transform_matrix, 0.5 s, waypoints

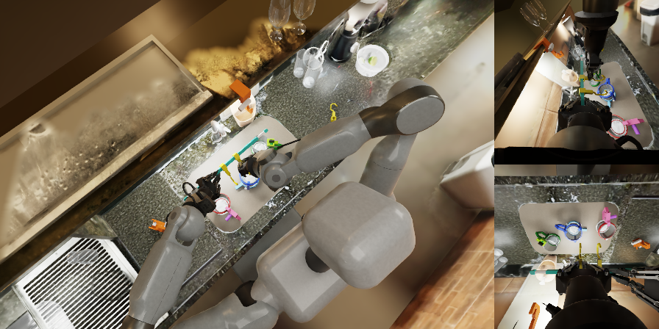R 392 -40 269, 48 4 -87, -8 100 0, 11. L 407 53 288, 42 -63 -65, -87 -7 -50, 12. Camera 132 133 1272, 23 -18 -96, -62 -79 0
right matrix: -0.871 -0.084 0.484 0.392 -0.071 0.996 0.044 -0.040 -0.486 0.004 -0.874 0.269; gripper: 0.011
left matrix: -0.266 -0.865 0.424 0.407 -0.778 -0.067 -0.625 0.053 0.570 -0.497 -0.655 0.288; gripper: 0.012

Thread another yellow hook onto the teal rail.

right matrix: -0.871 -0.085 0.484 0.390 -0.074 0.996 0.043 -0.028 -0.486 0.001 -0.874 0.269; gripper: 0.000
left matrix: -0.266 -0.865 0.426 0.407 -0.778 -0.069 -0.625 0.053 0.570 -0.498 -0.654 0.288; gripper: 0.000
